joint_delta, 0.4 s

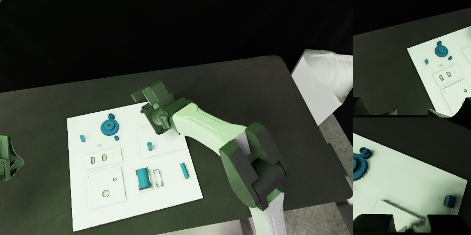R joints 27 120 88 -23 1 0, 443 -28 40, 51 25 -82, 44 -90 1, 9. L joints 28 84 80 -54 32 38, 327 350 208, 64 -25 -72, -34 -94 2, 51. Camera 14 -4 827, 50 -9 -86, -19 -98 0

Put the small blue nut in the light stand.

R499474545432496495491 L500500500500500500499
